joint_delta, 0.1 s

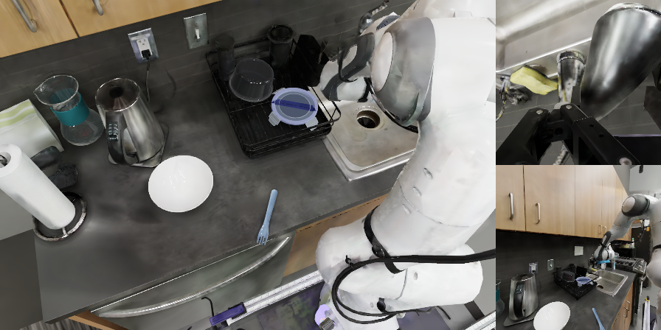R joints -32 12 0 -137 -2 189 0, 555 -340 325, 53 -33 -78, 51 86 -2, 63. Camera -47 284 1070, 47 -21 -86, -42 -91 -1

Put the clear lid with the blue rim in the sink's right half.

R514405495513498314426494
